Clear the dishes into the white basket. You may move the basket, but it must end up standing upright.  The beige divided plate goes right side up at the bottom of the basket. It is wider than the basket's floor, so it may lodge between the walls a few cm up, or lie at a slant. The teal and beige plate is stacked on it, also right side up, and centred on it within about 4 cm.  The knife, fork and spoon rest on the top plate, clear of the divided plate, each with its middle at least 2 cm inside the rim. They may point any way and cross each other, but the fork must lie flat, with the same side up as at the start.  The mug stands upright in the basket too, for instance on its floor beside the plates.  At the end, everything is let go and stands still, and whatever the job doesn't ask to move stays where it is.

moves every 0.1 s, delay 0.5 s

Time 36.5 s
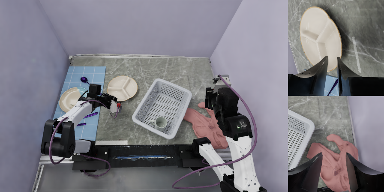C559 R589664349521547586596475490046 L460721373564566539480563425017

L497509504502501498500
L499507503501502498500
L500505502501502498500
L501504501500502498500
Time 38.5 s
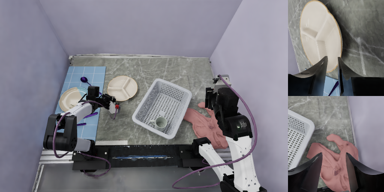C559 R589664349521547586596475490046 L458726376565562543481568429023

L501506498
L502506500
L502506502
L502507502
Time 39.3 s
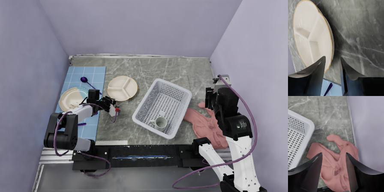C559 R589664349521547586596475490046 L457731374565563543481568429027

L502504507
L503503508
L503501509
L504502510
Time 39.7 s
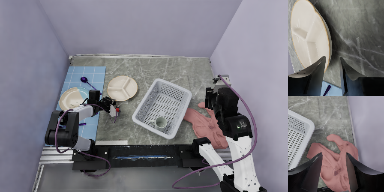C559 R589664349521547586596475490046 L457733374565563543481568429027

L504500509
L504500510
L505500510
L505502512
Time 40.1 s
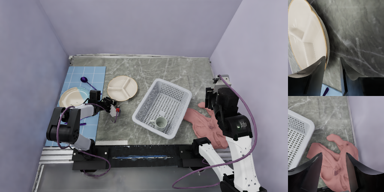C559 R589664349521547586596475490046 L457736375565563542481567428027

L505500511
L505502509
L500500500
L500500500500500500500
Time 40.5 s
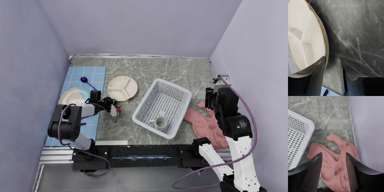C559 R589664349521547586596475490046 L458738376565563543481568429027

hold
hold
L501500499499500500472
L501500499499500500472
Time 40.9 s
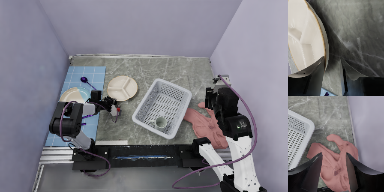C559 R589664349521547586596475490046 L458739378566562543481569430027

L500502497498500500482
L498506494495499501494
L498506494495499501494
L498505494496499501494
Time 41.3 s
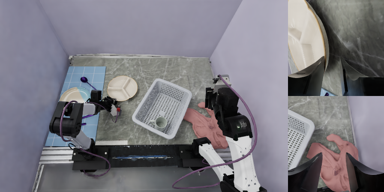C559 R589664349521547586596475490046 L458739378566561543481569430023

L498505495496499501494
L499504495496499501494
L499504496497499500494
L499504497497499500495
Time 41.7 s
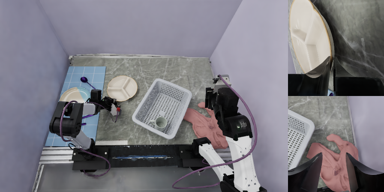C559 R589664349521547586596475490046 L458738380567560545481572433006

L499504497
L499504497
L499504497
L499504497
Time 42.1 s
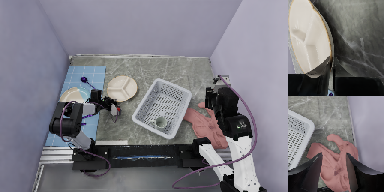C559 R589664349521547586596475490046 L458738379567560544481571432006

L499504497
L499489498501499499495
L500474499505500498495
L500456500508500498495
L502441505513501497495
L504421514518502496495
L506426524522502496495
L507432533525503496495
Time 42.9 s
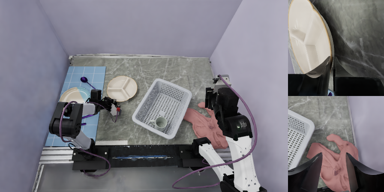C559 R589664349521547586596475490046 L458737378566561543481569431006

L508438541529505497495
L508440545531505497495
L509441545531505497495
L509441545532505497495
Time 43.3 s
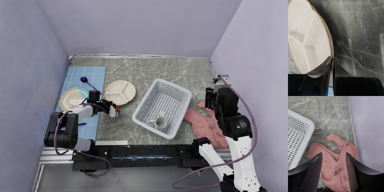C559 R589664349521547586596475490046 L457733369565566537484560421005

L508442545532505497495
L508424543533505497495
L508431538530505497495
L507423531527504496495
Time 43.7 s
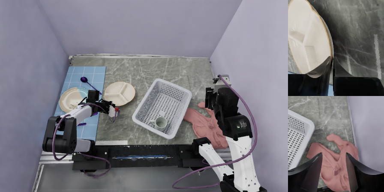C559 R589664349521547586596475490046 L457732367565567535485557419005

L506422523523504496495
L506442516517503496495
L506459514515503497495
L506475513513503497495
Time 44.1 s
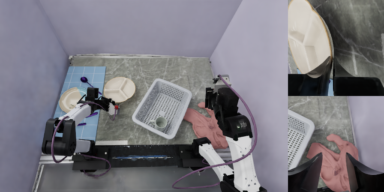C559 R589664349521547586596475490046 L457724372566564541484564425005

L506485513511503498495
L505484515511503498495
L506481517513503498495
L505480518514503498495
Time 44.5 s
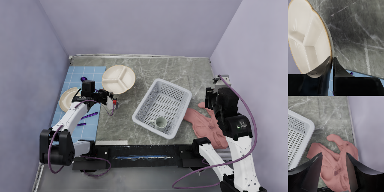C559 R589664349521547586596475490046 L458707376567557548484574434005

L505481519514502498495
L504481519513501498495
L503483518512501498495
L502486515510500499495
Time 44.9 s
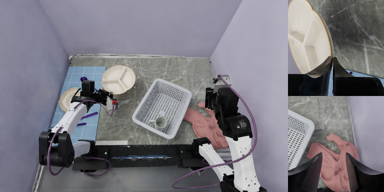C559 R589664349521547586596475490046 L458706374567558546484572433005

L501488512509500499495
L500490509507500500495
L500492507505500500495
L500496504503500500495
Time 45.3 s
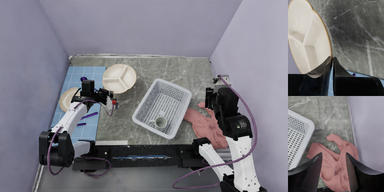C559 R589664349521547586596475490046 L459705375569555547484575436005

L499498502
hold
hold
hold
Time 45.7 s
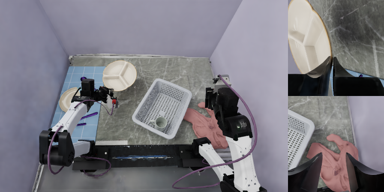C559 R589664349521547586596475490046 L459702378569552550484579441005

hold
hold
hold
hold
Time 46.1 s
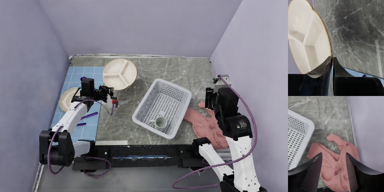C559 R589664349521547586596475490046 L459702379570550551484580443005

L513497492499502500495
L526493486498505500495
L537489481498507501495
L534489481498506501495
L531486481499505501495
L528486483499503501495
L532486482499503502495
L527487485
L528489484499502502495
L527491485499501502495
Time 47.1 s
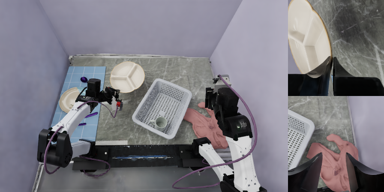C559 R589664349521547586596475490046 L470701374575551542478579443005

L531492483499502503495
L525493487
L527495488499501502495
L528498490499500503495
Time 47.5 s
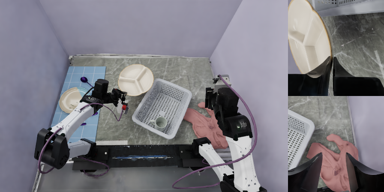C559 R589664349521547586596475490046 L480699369578552535473579445005

L532500489498501504495
L537498487499502503495
L535495488500502502495
L530494492501500502495
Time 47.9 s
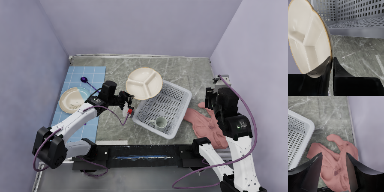C559 R589664349521547586596475490046 L491697362581552526467578447005

L520493498502498501495
L517493501502496501495
L514493502502496501495
L515492502503496501495
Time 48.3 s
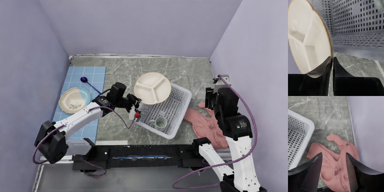C559 R589664349521547586596475490046 L502698356582555517460575448005

L514492502503497500495
L511492502503496500495
L510492503503496500495
L510492504503496500495
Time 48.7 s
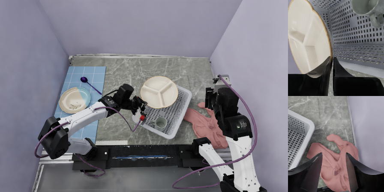C559 R589664349521547586596475490046 L509699352582556511456574449005

L511491504503496500495
L509492504503496500495
L506492505503495500495
L504493505503494500495
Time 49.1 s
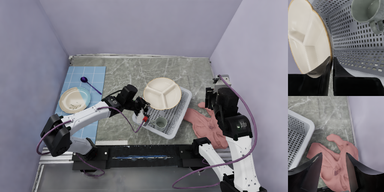C559 R589664349521547586596475490046 L513699350582557509454573450005

L502493506503494500495
L502492507503494500495
L502492507503494499495
L502492507503494499495
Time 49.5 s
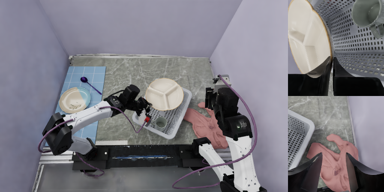C559 R589664349521547586596475490046 L516699350582557507453573450005

L502493507503495499495
L501493507503496499495
L501494506503497499495
L500495504503498499495
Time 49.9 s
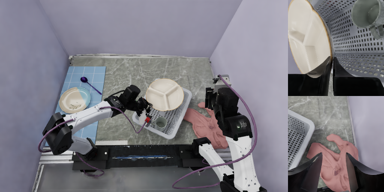C559 R589664349521547586596475490046 L516699349582558507453573450005

L500497502
hold
hold
L500500498
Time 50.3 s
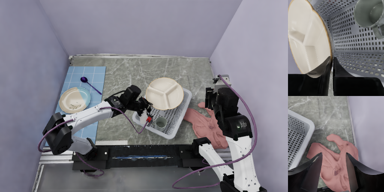C559 R589664349521547586596475490046 L516698350581558511455573449005

L500500498
L502512500498501501495
L504524502497501503495
L505536504495501504495
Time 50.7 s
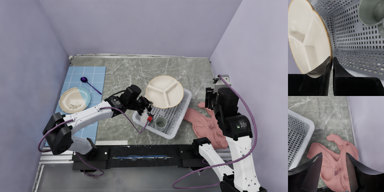C559 R589664349521547586596475490046 L517697351581557513456575450005

L506548505493501506495
L504555504492501507495
L502555502492501507495
L499544499493501505495
L497540498494501504495
L496536498495501502495
L496532498496501502495
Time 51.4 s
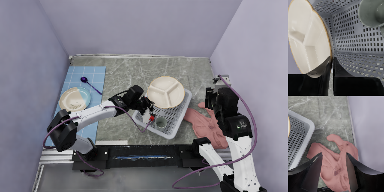C559 R589664349521547586596475490046 L520702354580558512455573449005

L494534497495501503495
L492534496493501504495
L491533495493501504495
L491532494492501504495
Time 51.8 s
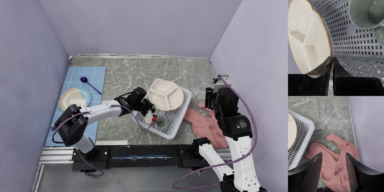C559 R589664349521547586596475490046 L521711355578561511452570447005

L489532492491501505495
L487535490489501507495
L485537488487501508495
L484538487486501509495
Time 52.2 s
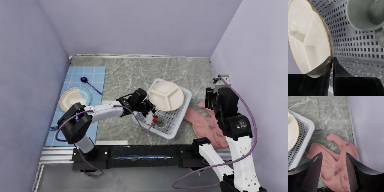C559 R589664349521547586596475490046 L522715356578561511452570447005

L484537486486501509495
L484536487487501508495
L484535487487501508496
L484535487487500508496
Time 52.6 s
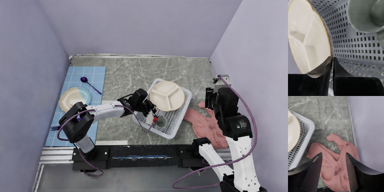C559 R589664349521547586596475490046 L523716356579560511453571448005

L484535487487500508496
L484533487488500509496
L484531486489500509496
L484528486490500509496
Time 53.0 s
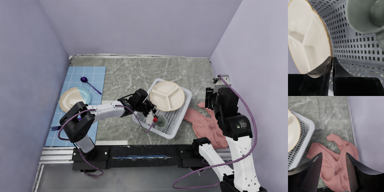C559 R589664349521547586596475490046 L523716356579560510453571448005

L485525487491500508496
L487520490493499507496
L493506499498498504496
L497498503
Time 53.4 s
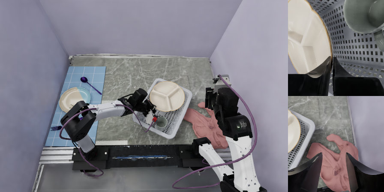C559 R589664349521547586596475490046 L523718356580560508453570446004

L497498503
L497498503501498501518
L497498503501498501518
L497498503501498501516
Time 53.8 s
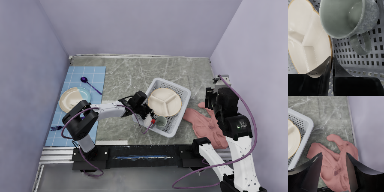C559 R589664349521547586596475490046 L520725352576565501447562441005

L498498501
L499498500
L500498499
hold
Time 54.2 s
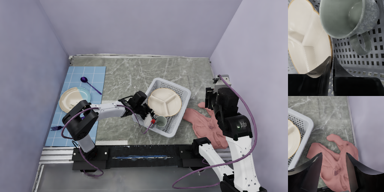C559 R589664349521547586596475490046 L520725352576565501448562441012

hold
hold
L497488495497500502500
L492477490494500505500
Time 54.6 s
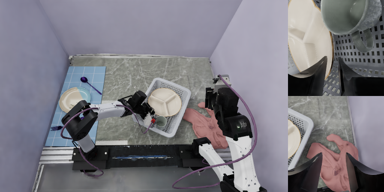C559 R589664349521547586596475490046 L519725353575566503448562441021

L486457489494500505500
L481443490495499504500
L468452494496491504500
L458466499495483505500
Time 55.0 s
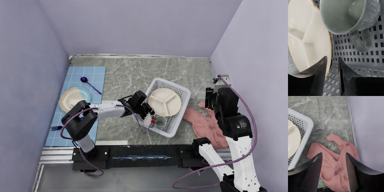C559 R589664349521547586596475490046 L519725353575566503448561440021

L451486503495477507500
L451496508496473507500
L452503510496471507500
L452508511497470507500
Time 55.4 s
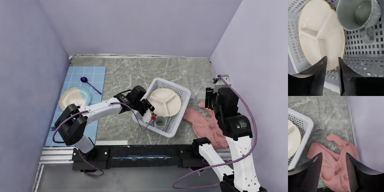C559 R589664349521547586596475490046 L518712352574567502448560439021

L451512512497470507500
L451514513497469506500
L451516514497469506500
L452516514498469506500
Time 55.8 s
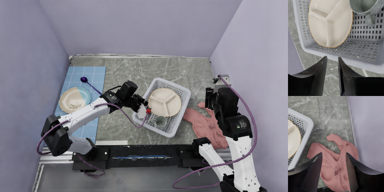C559 R589664349521547586596475490046 L505697353572567518461560430021

L452517514498469506500
L452518514498469506500
L451520514498469505500
L451520514499469505500
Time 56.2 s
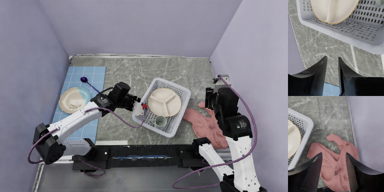C559 R589664349521547586596475490046 L492695356562569537481560422021

L452521513499469505500
L452521512499469506500
L452522512499469505500
L451523512499469506500
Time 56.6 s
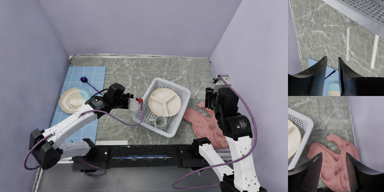C559 R589664349521547586596475490046 L479696360547570553502559420021

L451526512498469506500
L452527512498469506500
L453531512498470506500
L453534511498470506500
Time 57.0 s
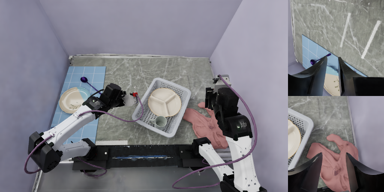C559 R589664349521547586596475490046 L466699364529571564523560423021

L454534512499470505500
L455533513500470505500
L468526511500478504500
L469527510500479504500
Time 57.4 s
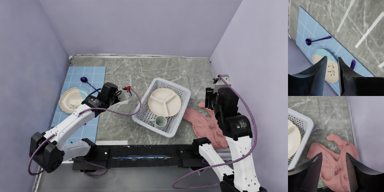C559 R589664349521547586596475490046 L453702367507572569543560433021

L467529509500478504500
L471526508500481504500
L468530506499480504500
L471528506500482504500
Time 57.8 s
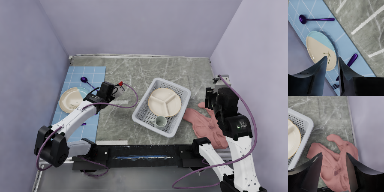C559 R589664349521547586596475490046 L440710370485574566558560445021

L471528506500482504500
L477525503499486504500
L480522502499488504500
L483520501500489504500
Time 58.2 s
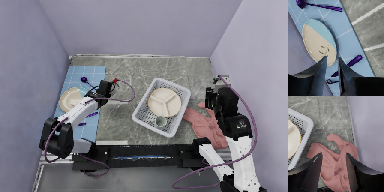C559 R589664349521547586596475490046 L431716372472574561567561457021

L483520502499490504500
L483519501499490504500
L485517500499492504500
L487514501499492504500
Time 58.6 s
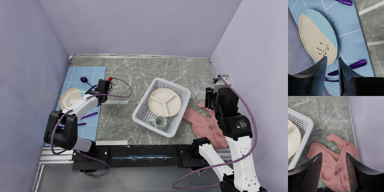C559 R589664349521547586596475490046 L425721374463574556572561467021

L487514501499493504500
L487515501499493504500
L488512502499494504500
L491509502500495504500
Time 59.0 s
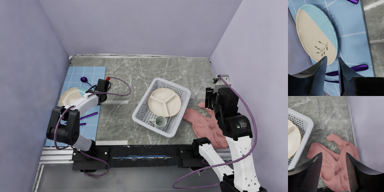C559 R589664349521547586596475490046 L421724375458574552574561472021

L493507501500496504500
L494506501500497504500
L495505501500498504500
L495505501499498504500
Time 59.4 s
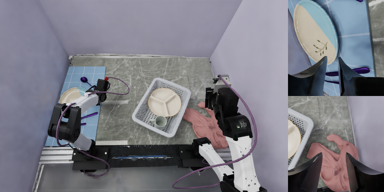C559 R589664349521547586596475490046 L419727375455574550575561475021

L496505501499498503500
L497504500
hold
hold
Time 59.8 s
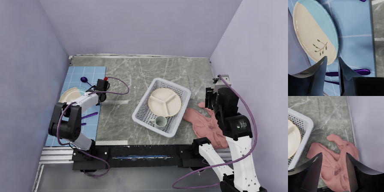C559 R589664349521547586596475490046 L418728375454574549575562477021

hold
hold
hold
L499509501500500500509
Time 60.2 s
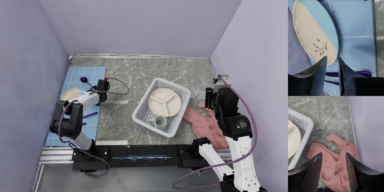C559 R589664349521547586596475490046 L417729375451573547574564478021

L498518502501500500509
L494524503501501500507
L491527501
L487521501
L487514504
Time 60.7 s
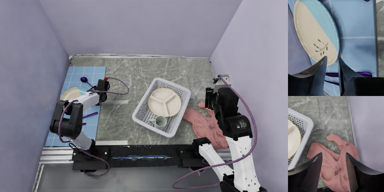C559 R589664349521547586596475490046 L417729375450573547574564478022

L492509503499503500500
L494509501498504499500
L496511499496505499500
L495512498496505499500
